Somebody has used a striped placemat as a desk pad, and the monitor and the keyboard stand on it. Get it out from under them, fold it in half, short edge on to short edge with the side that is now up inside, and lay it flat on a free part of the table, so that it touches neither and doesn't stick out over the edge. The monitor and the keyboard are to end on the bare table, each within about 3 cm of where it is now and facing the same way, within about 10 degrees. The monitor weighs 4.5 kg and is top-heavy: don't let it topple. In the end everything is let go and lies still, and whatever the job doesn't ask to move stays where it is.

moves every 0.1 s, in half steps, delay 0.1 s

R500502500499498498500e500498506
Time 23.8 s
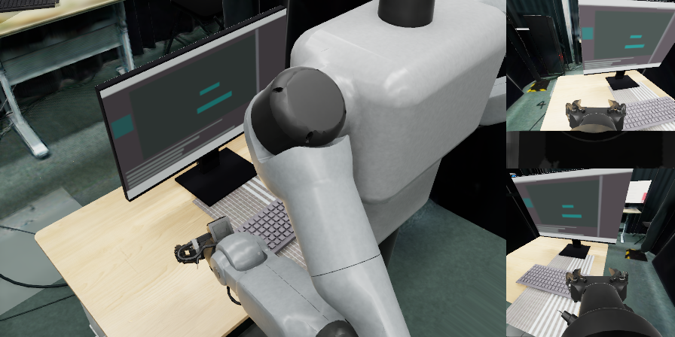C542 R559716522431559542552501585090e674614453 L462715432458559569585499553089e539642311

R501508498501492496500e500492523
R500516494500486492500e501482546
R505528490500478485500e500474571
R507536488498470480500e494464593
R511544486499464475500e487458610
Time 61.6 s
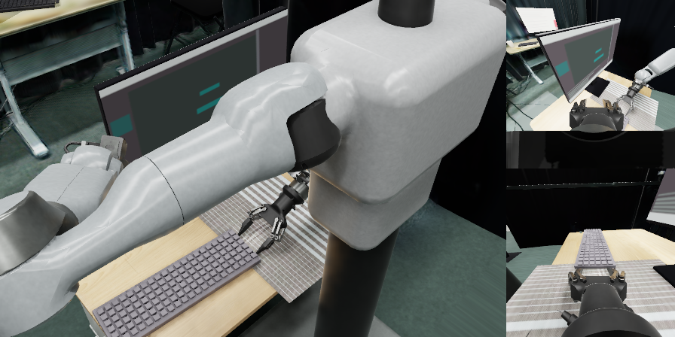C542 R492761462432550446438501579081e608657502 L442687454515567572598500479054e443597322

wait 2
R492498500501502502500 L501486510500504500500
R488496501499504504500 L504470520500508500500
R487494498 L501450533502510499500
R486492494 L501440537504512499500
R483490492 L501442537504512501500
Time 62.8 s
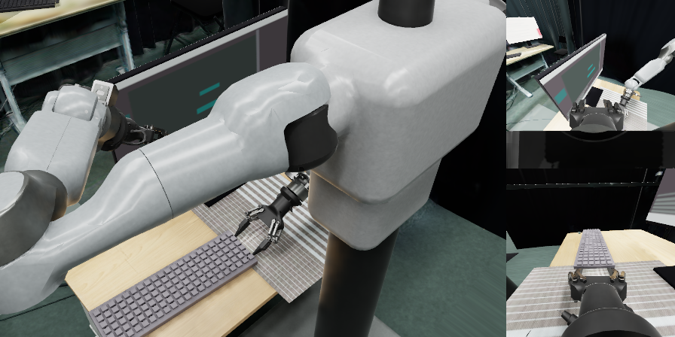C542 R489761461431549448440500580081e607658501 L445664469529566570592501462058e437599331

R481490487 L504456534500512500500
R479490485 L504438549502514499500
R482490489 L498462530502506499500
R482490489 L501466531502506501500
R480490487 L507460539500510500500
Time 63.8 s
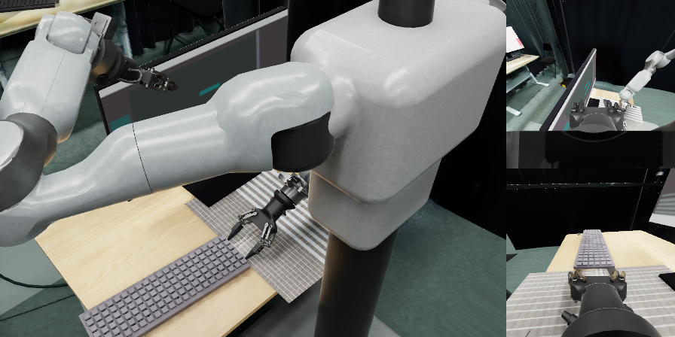C542 R484761457430549448440500580081e604660500 L450643489541566563583501444058e428598353

R481492485 L508458556500510500506
R481494487 L508462554500508500500
R481494485 L502470558500510500500
R480494483 L496478566498512501500e492466579
R483496486 L494486550498506501500e494466558
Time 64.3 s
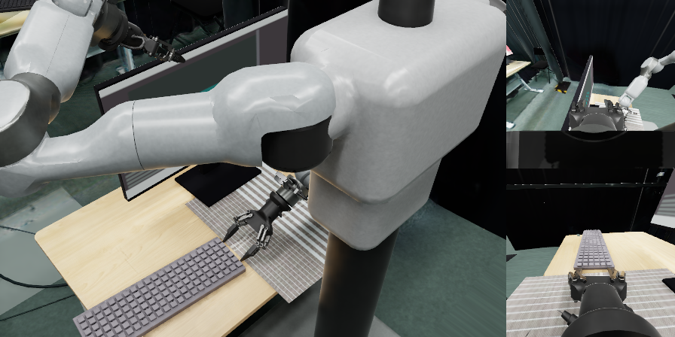C542 R481760455430549448440500580081e602661499 L453635504548566558577501436064e425595370

R488496489 L483500547499504502500
R493496492 L479510550498508501500
R493496492 L486510537
R493498492 L480510531500502500500
R495498491 L482512530500504500500
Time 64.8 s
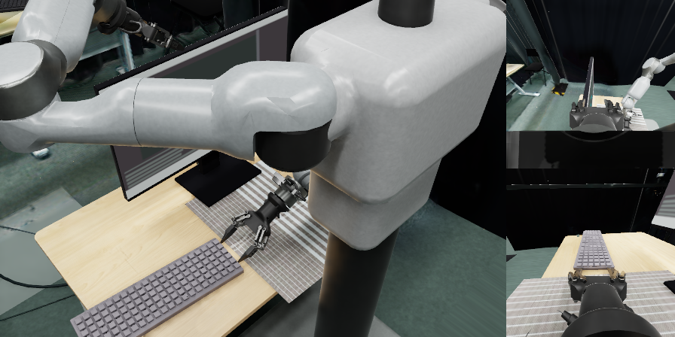C542 R480760455430549448440500580081e602661499 L450635514550567555573501432064e425591384

R496496493 L486514529e505486538
R496496493 L486512523498502501500e505484530
R493498492 L486508517
R495498491 L491506513
R496498493 L491508511
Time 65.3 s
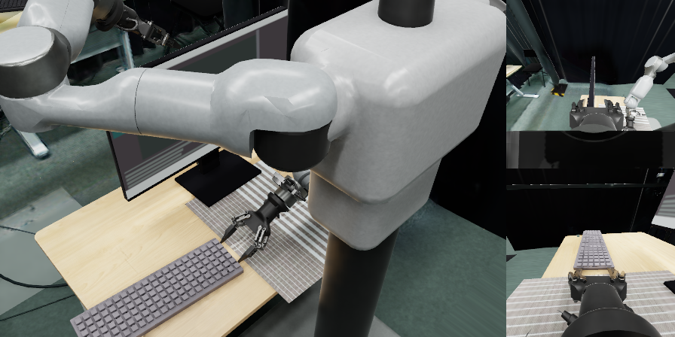C542 R480760455430549448440500580081e601661499 L448637520551567554572501430064e426589392

R496498493 L493508512500502500500
R496496493 L493508512
R496498493 L493510512498502501500
R496498493 L494510508
R496498493 L497506503
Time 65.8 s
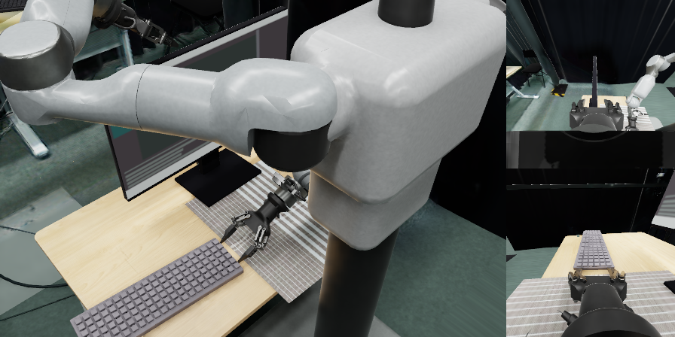C542 R480760455430549448440500580081e601661499 L447638523552568553570502429064e426589395

R496498493 L498504499
R496498493 L499504498
R496498493 L499504498
R496498493 L499504498
R496498493 L499504498
R496496493
R496498493
R496498493
R496498493
R496498493
R506484498 L506512507
R516470506 L514524511
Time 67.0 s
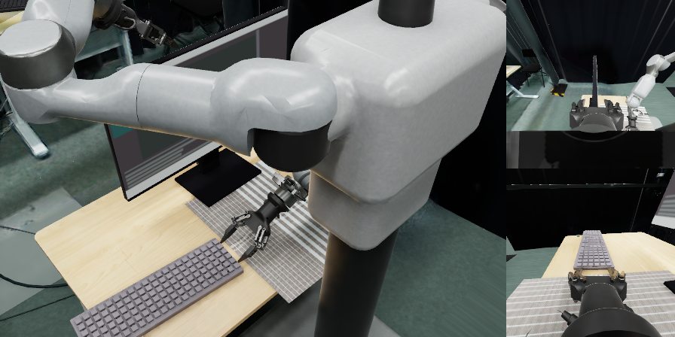C542 R480760455430549448440500580081e604660500 L447639523552568552570501429064e427590396

R531452514501502504500 L520534517500502500496
R546452528504506501500 L522536518
R550462523516506506500 L522536518499500498493
R546472514527504513500 L520534517499500498494
R544482502529504514493 L518528518500500500491
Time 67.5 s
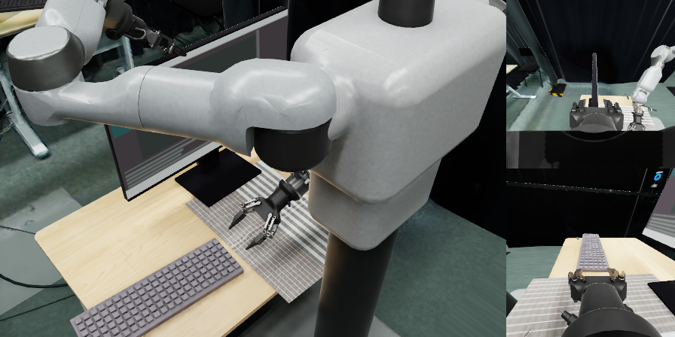C542 R488749459425549456443487581081e615654503 L452648527553568552570500428057e428593400

R543490496529504514493 L515522516500500500493
R542490494532504516492 L515516514500500500491
R542492494532504516500e535480500 L513516515500500500494
R541490492529504514494e531482499 L509510510500500500476
R540492494531504514500 L503504503500498500478
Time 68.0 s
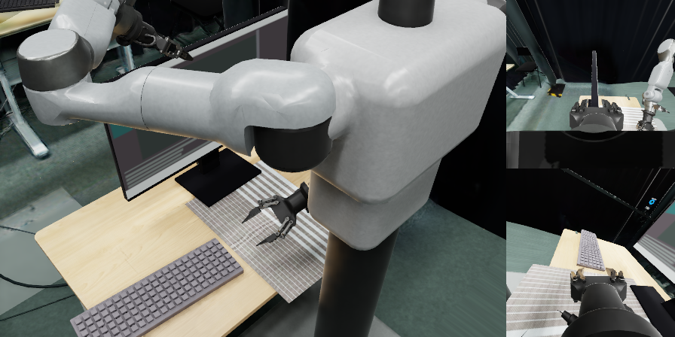C542 R496745460415547476452452573070e626649502 L455652530553568551570500428035e429595403

R538490495532504516495 L499500502501498502461
R541492492532504516500 L500498500500500500471
R541492492531506514495 L501498502500500500479
R539492491529506514500 L501498502500500500479
R537492491530504516494 L501498502500500500479
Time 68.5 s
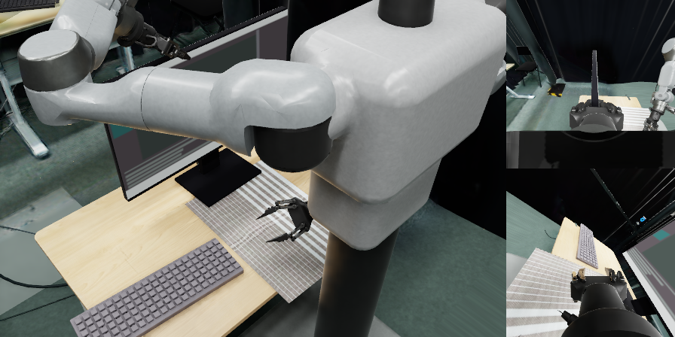C542 R503741460408539492464427559064e631649499 L455652530552568552570500428022e429596403

R538496493531504514495
R538496493531504514494 L495498506
R537494491532504516500e501512483 L490496509
R538496493532504516495e499514482 L487496514499500498490
R536496489531504514500 L484496517499498498490
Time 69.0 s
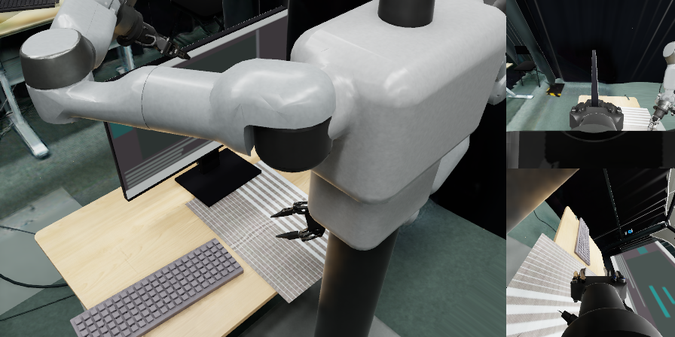C542 R512737460403523507480407531055e634652492 L454652531554568550569498428022e430595405

R548496486531504514493 L480494518499498498490
R562498477529504514495 L480494518
R572510468517502508495 L482494516500498500490
R572518462507500502500 L484494515500498500490
R567514466 L484494515500498500490
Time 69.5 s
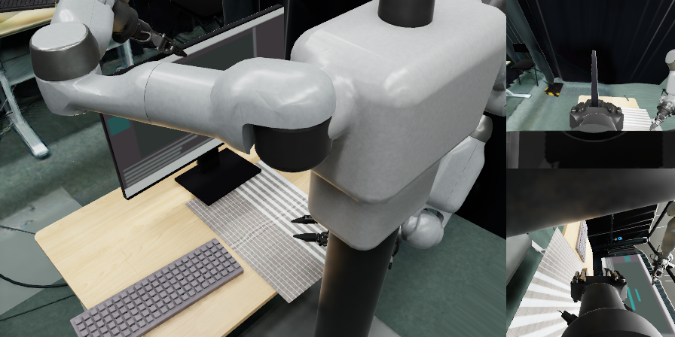C542 R525736456402512512490402515049e636654486 L452652533555568549569495428022e431595410

R567514466 L486494515
R569514465 L485494513500498500490
R567514466 L485494513
R565520464 L488494510
R565524464 L492496507
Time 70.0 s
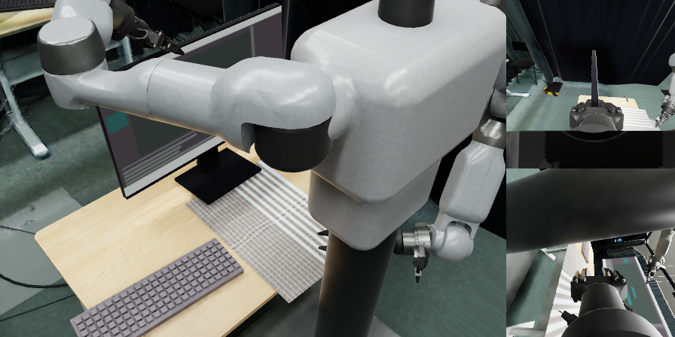C542 R541739448401512512490402514049e640654481 L451652535556568548569493428022e432595412

R543520475 L492496507
R518510490 L492494507
L492494507
L492496507
L492496507
L492494507
L492494507
L492496507
R503516497500502500495 L492496507
R504532493500502500495 L492494507
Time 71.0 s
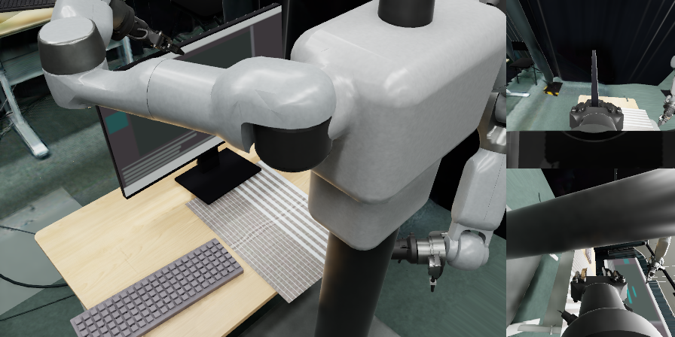C542 R546742445402512513490402515047e640656477 L451652535556568548569493428022e432595413

R506548486499500498493 L492494507
R508554483 L492496507
R507554488 L492496507
R507552488 L492494507
R505548490e481526449 L492494507
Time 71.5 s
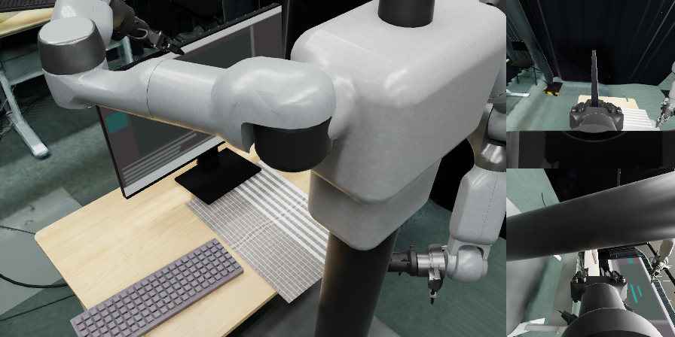C542 R549755443402513512489402515041e635662468 L451652535556568548569493428022e432595413

R506548492e478526446 L492496507
R495534506 L492496507
R481522514 L492494507
R470508526 L492494507
R467504531 L492496507
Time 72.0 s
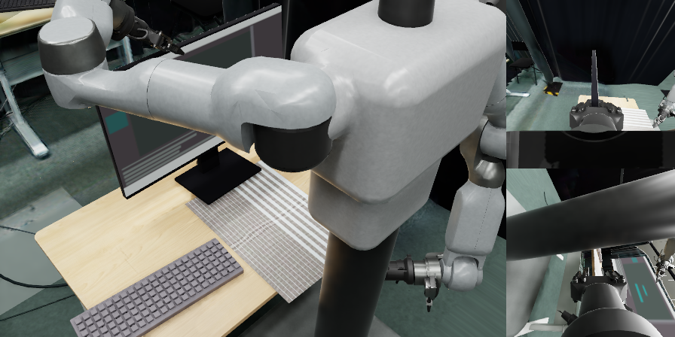C542 R547761445402514513488402515041e632666464 L451652535556568548569493428022e432595413

R469496530502500499492 L492496507
R473494529502500499492 L492494507
R483478520501500502484 L492494507
R493468511500500500488 L492496507
R499466502500500500481e534476515 L492496507
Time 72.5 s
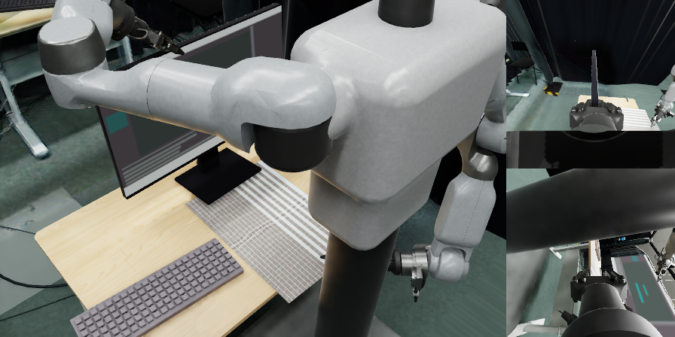C542 R541758450402513513489402515025e633664468 L451652535556568548569493428022e432595413

R502468501500500500486e531478512 L492494507
R505474503500500500480 L492494507
R502476501500500500486 L492496507
R502488499501500498495 L492496507
R501494498 L492494507
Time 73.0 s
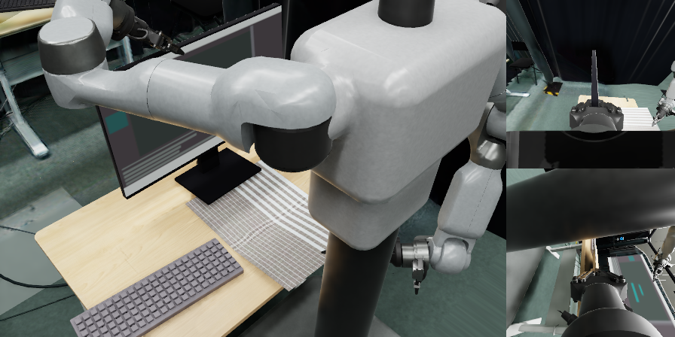C542 R541751451402513514489402515002e637660472 L451652535556568548569493428022e432595413

L492494507
L492496507
R508494498497496497498 L492496507
R514488498494494495498 L492494507
R513488500497496497498 L492494507
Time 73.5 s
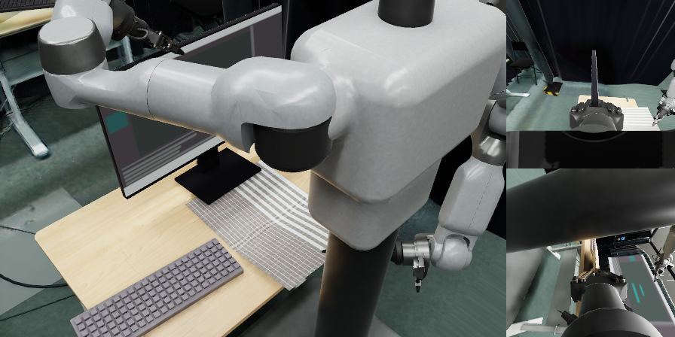C542 R542750451402515512487402516002e639658474 L451652535556568548569493428022e432595413

R506496500 L492496507
L492496507
R501500496 L492494507
R501500496 L492496507
R501500496 L492496507
L492494507
L492496507
L492496507
L492494507
Re480506523 L492496507
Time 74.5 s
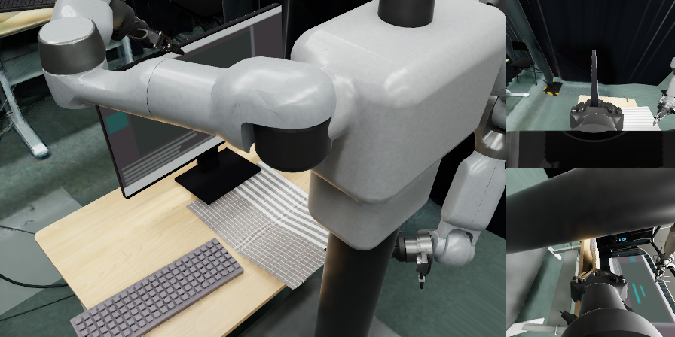C542 R542749451402516511486402517002e639657477 L451652535556568548569493428022e432595413

Re459510544 L492496507
R496498501e444514552 L492496507
R495498504e438514550 L492496507
R495500506e431516548 L492496507
R495498512 L492496507
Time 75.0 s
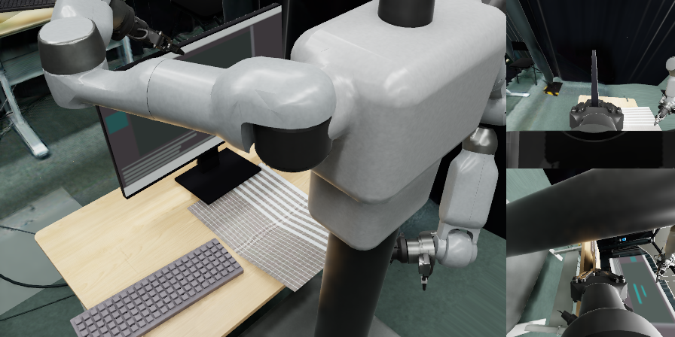C542 R543749449402516511486403518002e632659484 L451652535556568548569493428022e432595413

R498500513 L492494507
R505502515 L492494507
R505504511 L492496507
R504502505 L492496507
R504502501 L492496507
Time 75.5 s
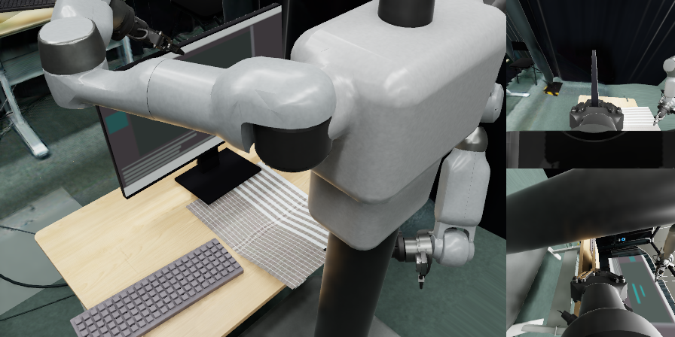C542 R542749451402516511486402517002e627660487 L451652535556568548569493428022e432595413

R504502499 L492496507
L492496507
L492496507
L492496507
L492496507
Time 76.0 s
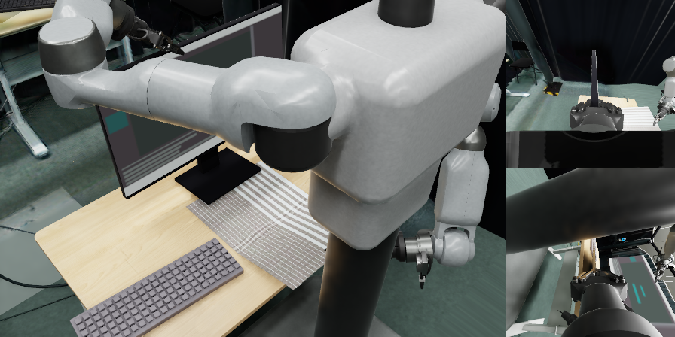C542 R542749451402516511486402517002e627659488 L451652535556568548569493428022e432595413

R506492500498498499498 L492496507
R513484500494496495498 L492496507
R524472503491492492498 L492496507
R531462505489490491498e541440548 L492496507
R532456509485490486498e547424555 L492496507
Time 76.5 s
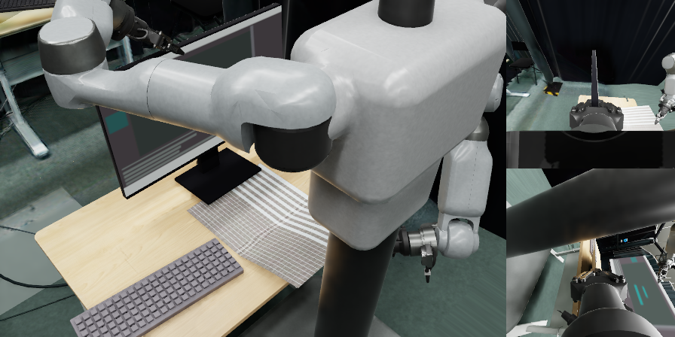C542 R545745450402521504481404521002e630652494 L451652535556568548569493428022e432595413

R531450514484492482498 L492496507
R527444513482492480498 L492496507
R522442512481494478498 L492496507
R518444511481494478498 L492496507
R516446512481494478498 L492496507
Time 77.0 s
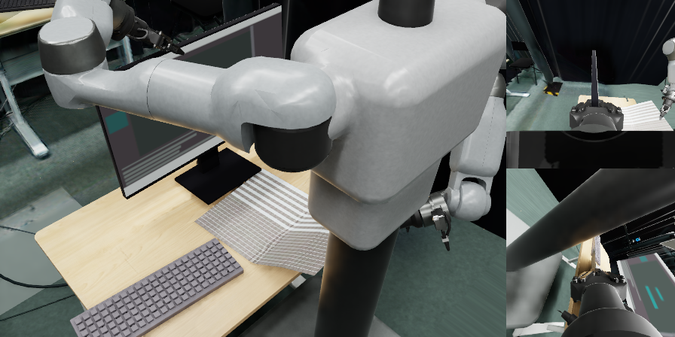C542 R552732450409540491459416537002e639631507 L451652535556568548569493428022e432595413

R512456513487496483498 L492496507
R508460512490498486498 L492496507
R506472507491498490498 L492496507
R504478507494500493498 L492496507
R504492505 L492496507
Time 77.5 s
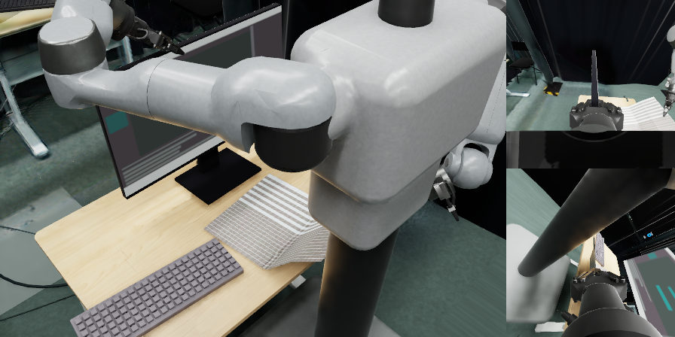C542 R553725452413548486451424542002e643617512 L451652535556568548569493428022e432595413

R502496501 L492496507
L492496507
L492496507
L492496507
L492496507
L492496507
L492496507
R497488505497500497498 L496494501
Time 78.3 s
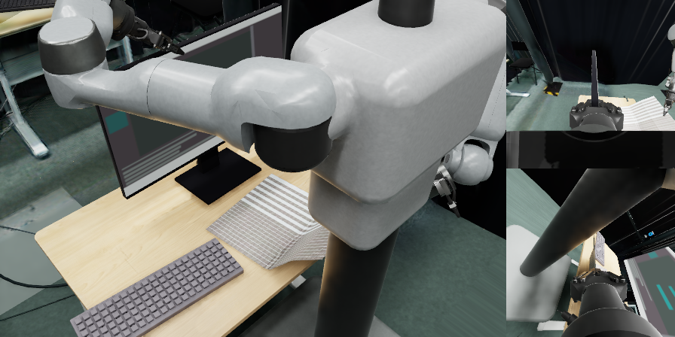C542 R554725452414548486451424543002e644613512 L451652535556568548569493428022e432595412

R496478507494500493498 L499494498506496505490
R489458518492504488498 L503494495506496507490
R485446525489504484498 L503494497506496507490
R478430532485506486498 L498494501506496507490
R478430540487508483498 L496492501506498505490
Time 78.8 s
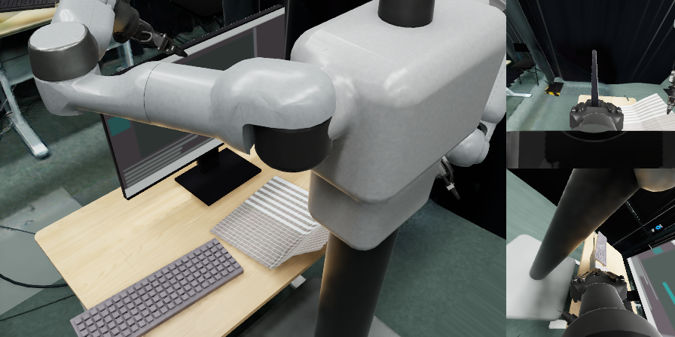C542 R552714454421558481442438553003e649599511 L454652532554568549570497428022e430595407

R482446532492506488498 L493492504506498505490
R479446535490506488498 L493492504505496503490
R480444537485508484498 L495494504505496503490
R474442539490508488498 L493492504505496503490
R475444541491510490498 L493492504505496503490
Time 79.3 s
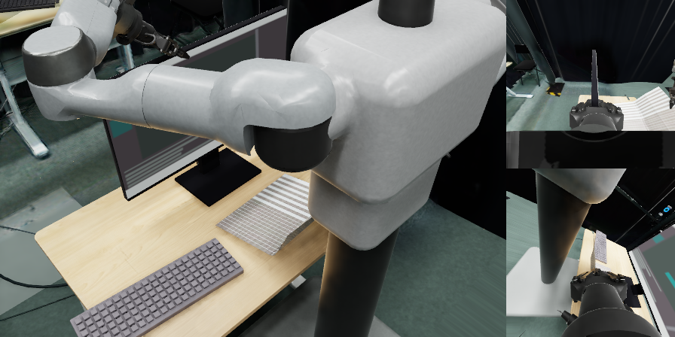C542 R548703460428566478438453562002e655583505 L455652531553568550570499428022e429595405

R473442541488510487498 L495492504505496503490
R473444541490508488498 L493492506505498503490
R471444542488510489498 L493492504505498503490
R471444544485514486498 L496494501505498503490
R472448540489510491498 L497494503505498503490
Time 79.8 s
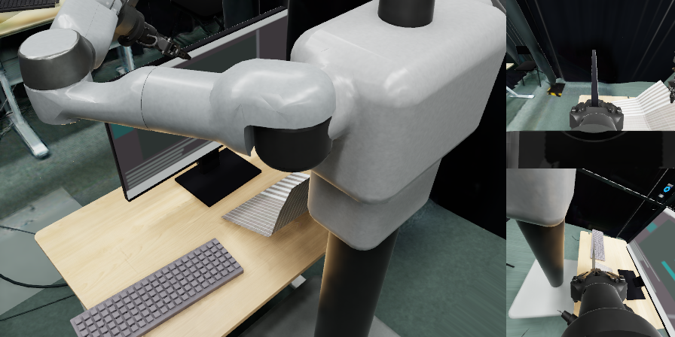C542 R543689469436572474440474575003e660574498 L456652530552568551570500428022e429595403

R468452541487512491498 L493494506
R467454545480520487498 L492492507
R464456546479522492498 L492492507502498501534
R465464544479524492498 L492494507502498501534
R468472541477524492498 L493494506502498501529
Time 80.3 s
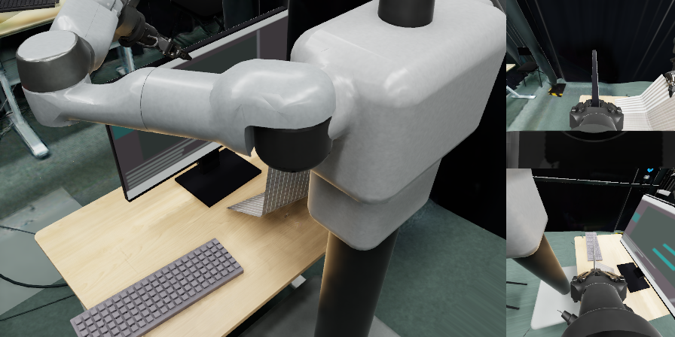C542 R537680476438573471453495588003e661575496 L455652530551568553571502429044e428595402

R467472537477524494498 L498496501501500502511
R470478538477524492498 L493484490
R471476536477524492498 L486472481
R469474536477526492498 L478458473
R469474536477526492498 L476450469
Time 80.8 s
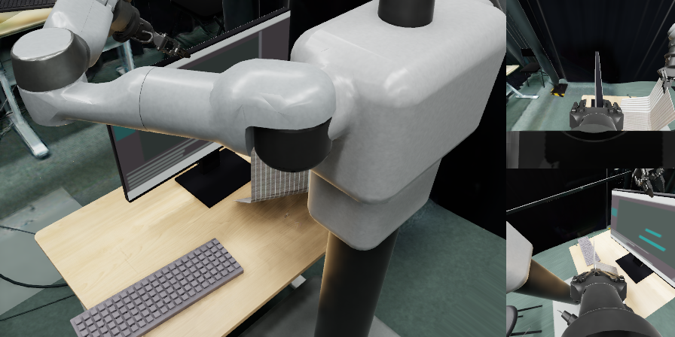C542 R530674483437571468475520595003e660580498 L452647528550568553571503429055e427593399

R469476536477524494498 L472452462500500500506
R471478536476524495498 L472460456498500501506
R476484532478522496498 L471478444496500501506
R482488530483520499498 L473490437497502503500
R487492527483518499498 L474500433495502504500
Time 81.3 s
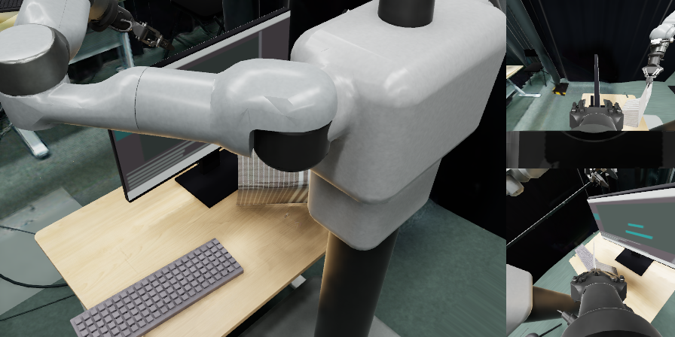C542 R524669490434567467496541591003e659583501 L443638516549569553571503430062e425588389

R493496525484516501498 L476498432495502504500
R495498524484516503498 L474496433495502504500
R497500524484518503498 L471498431495502504500
R500502515490512501498 L485500456
R503506516490512501498 L485502456497500503506
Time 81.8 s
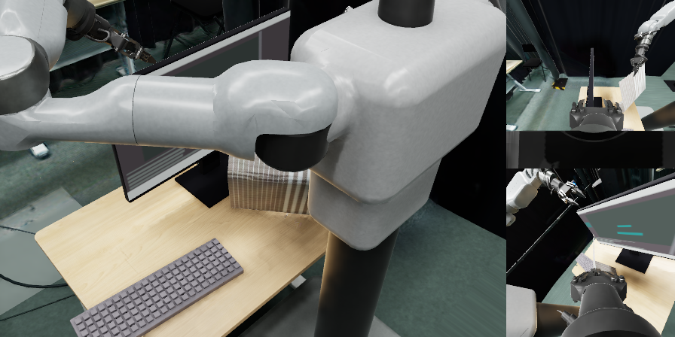C542 R523668495428561467506552585003e659583501 L436637500547572550571503429062e424586376

R502504520485516505498 L481502443495502504506
R503508524483518505498 L471500431495502504500
R505508515490510501498 L483500457
R504508513490510501498 L485508456495502504500
R503504518485516505498 L481516443493502504500
